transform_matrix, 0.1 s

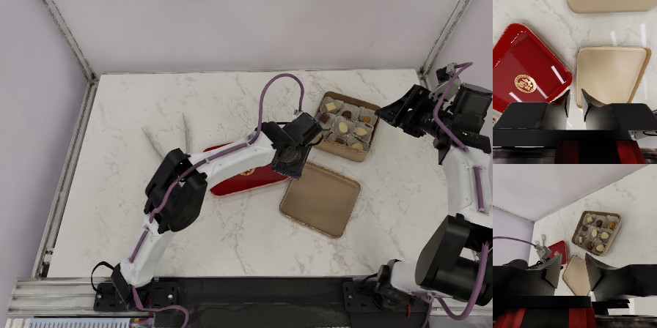R 381 -315 239, 83 39 -41, 9 -80 -59, 50. L 317 -88 69, 37 -24 -90, -44 -90 6, 24. Camera -169 7 955, 50 3 -86, 0 -100 -3
right matrix: 0.558 0.086 0.826 0.381 -0.454 -0.801 0.391 -0.315 0.695 -0.593 -0.407 0.239; gripper: 0.050
left matrix: 0.820 -0.437 0.369 0.317 -0.371 -0.898 -0.238 -0.088 0.435 0.059 -0.898 0.069; gripper: 0.024

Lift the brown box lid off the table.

right matrix: 0.538 0.269 0.799 0.361 -0.416 -0.739 0.529 -0.299 0.733 -0.617 -0.286 0.260
left matrix: 0.825 -0.453 0.339 0.315 -0.409 -0.891 -0.194 -0.092 0.390 0.022 -0.921 0.056
